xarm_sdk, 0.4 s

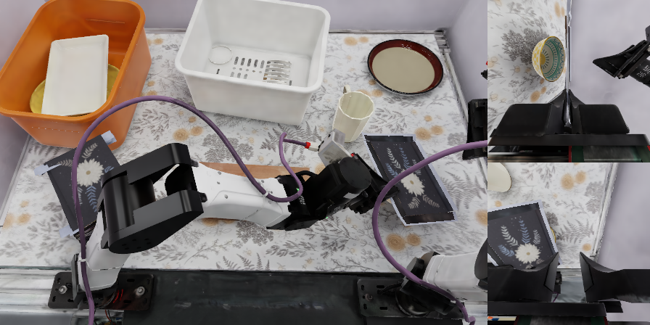R 251 -428 167, 41 -1 -91, 4 -100 3, 40. L 188 -263 128, 52 -77 -38, 11 -38 92, 2. Camera -118 8 775, 48 2 -88, 3 -100 -1
right.set_servo_cartesian([250.8, -427.5, 167.2, 178.1, -24.3, 2.9])
right.set_gripper_position(374)
left.set_servo_cartesian([187.6, -263.4, 128.1, 112.5, -6.6, 31.2])
left.set_gripper_position(21)

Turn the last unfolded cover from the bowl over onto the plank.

right.set_servo_cartesian([250.3, -427.3, 166.3, 178.2, -24.3, 2.9])
right.set_gripper_position(369)
left.set_servo_cartesian([183.9, -229.0, 129.7, 118.8, -19.5, 21.9])
left.set_gripper_position(0)
